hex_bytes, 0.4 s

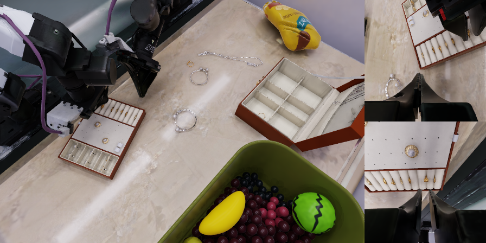R -225 573 353, -1 100 0, -93 -1 36, 12. L -114 550 367, -34 49 -80, -68 46 57, 0. Camera 622, 0 89 45, 100 0 0

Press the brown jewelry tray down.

800800800800800800DB487E9148C978B8858F8FFF
